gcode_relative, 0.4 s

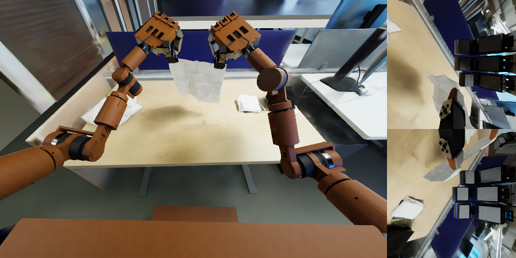R 753 -105 394, 34 -5 -94, -89 32 -33, 8, tips -135 -60 124, -120 -80 110, -85 -96 110, -65 -123 100. L 817 110 392, 34 -4 -94, 92 21 32, 8, tips -134 69 120, -116 87 109, -83 103 107, -59 126 100. Base. Head 0 49. Camera 88 0 645, 67 2 -74, 2 -100 -1

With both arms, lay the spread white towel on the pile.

T1 G91 G1 X1.3 Y0.1 Z3.9 A-0.1 B-0.2 C-0.3 S7.1
T2 G91 G1 X1.0 Y-1.0 Z4.0 A-0.6 B-0.7 C-0.2 S7.6
